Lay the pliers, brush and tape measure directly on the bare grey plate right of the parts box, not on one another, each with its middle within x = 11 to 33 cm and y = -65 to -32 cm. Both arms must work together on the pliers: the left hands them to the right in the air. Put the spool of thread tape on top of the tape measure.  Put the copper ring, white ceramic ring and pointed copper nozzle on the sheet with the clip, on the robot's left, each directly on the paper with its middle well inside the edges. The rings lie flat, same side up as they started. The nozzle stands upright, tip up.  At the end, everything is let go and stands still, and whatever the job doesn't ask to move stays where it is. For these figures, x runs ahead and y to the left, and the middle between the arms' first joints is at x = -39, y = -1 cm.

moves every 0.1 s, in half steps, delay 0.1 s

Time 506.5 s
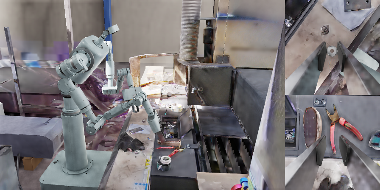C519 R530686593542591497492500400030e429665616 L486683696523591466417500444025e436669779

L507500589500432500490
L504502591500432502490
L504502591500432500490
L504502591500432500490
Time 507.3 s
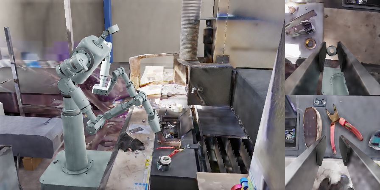C519 R530686593542591497492500400030e429665616 L489683735541591503507501400025e415671778

L506500591498430500490
L506500591500430500490e513498494
L506504583500432500490e531498500
L509504577502432500490
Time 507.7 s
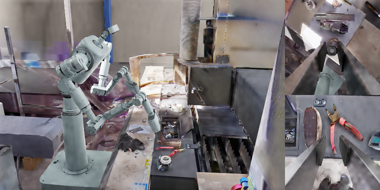C519 R530686593542591497492500400030e429665616 L490683755533592523557500418025e414671775

L506512564500446500490
L506520554500460500490e522504525
L501534535500480500490e520512553
L506540520
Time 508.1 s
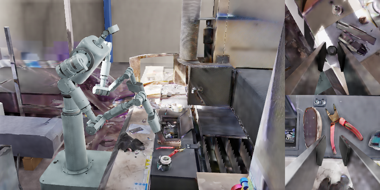C519 R530686593542591497492500400030e429665616 L491687767523592533582500443025e417671776

L500538508
L497534504e503506537
L498518500e512506531
L500504502
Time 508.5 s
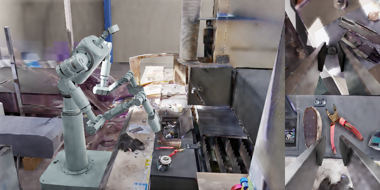C519 R530686593542591497492500400030e429665616 L492694769523592533583499444025e416672784

hold
hold
hold
L500500500500500500516
L500500500500500500516
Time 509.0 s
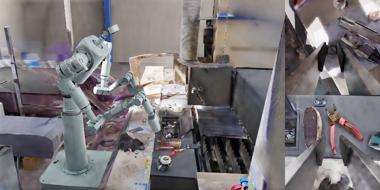C519 R530686593542591497492500400030e429665616 L492694769523591533583500444029e417673785

L500500500500500500508
hold
hold
hold
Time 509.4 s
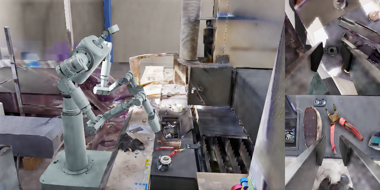C519 R530686593542591497492500400030e429665616 L492694769523591533583500444041e417673785

L504470493
L505442485
L535440468
L559448461e600478471
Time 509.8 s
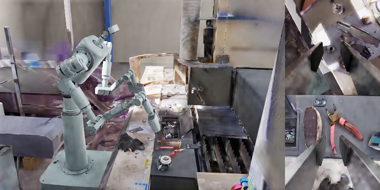C519 R530686593542591497492500400030e429665616 L493687767522591534583501444041e423671782

L558460467e596478488
L547470477
L523486488
L507494495e514496501
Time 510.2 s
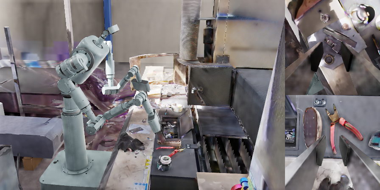C519 R530686593542591497492500400030e429665616 L503680761523591533583499444041e438668777

hold
hold
hold
hold
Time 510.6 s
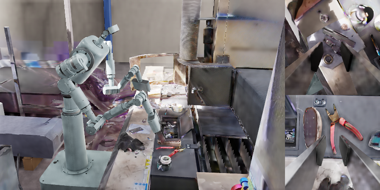C519 R530686593542591497492500400030e429665616 L503679760523591533583500444041e439667778

L500500500500500500540
L500500500500500500540
L500500500500500500531
L500500500500500500511
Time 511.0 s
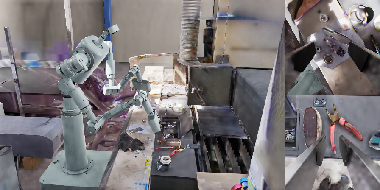C519 R530686593542591497492500400030e429665616 L503679760523591533583500444082e439667778

hold
hold
hold
hold
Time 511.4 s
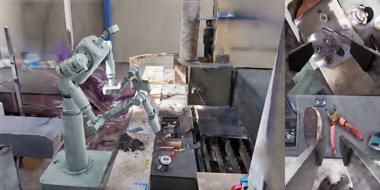C519 R530686593542591497492500400030e429665616 L503679760523591533583500444088e439667778

hold
hold
hold
hold
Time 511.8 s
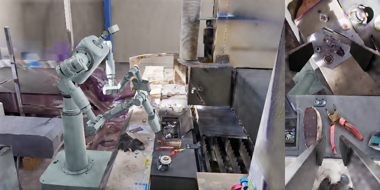C519 R530686593542591497492500400030e429665616 L503679760523591533583500444088e439667778

hold
hold
hold
hold
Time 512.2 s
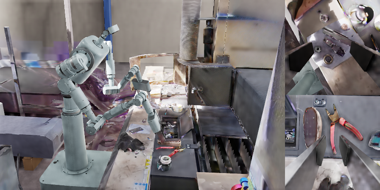C519 R530686593542591497492500400030e429665616 L503679760523591533583500444088e439667778

hold
hold
hold
hold
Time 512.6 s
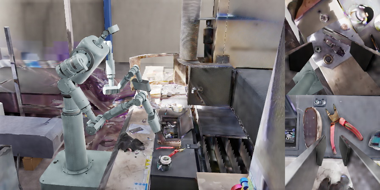C519 R530686593542591497492500400030e429665616 L503679760523591533583500444088e439667778

done
